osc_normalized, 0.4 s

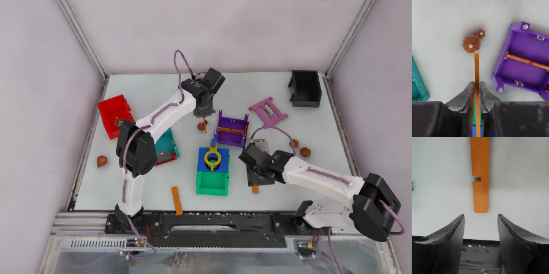R 152 -152 73, 37 3 -93, 10 -99 1, 39. L 397 49 159, 52 4 -85, 12 -99 3, 4. Camera -174 13 968, 50 3 -87, 1 -100 -3

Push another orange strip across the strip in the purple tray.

[0.000, 0.000, 0.000, 0.000, 0.000, 0.000, 0.04, 0.139, -0.529, -0.259, -0.012, -0.005, -0.307, 1.00]
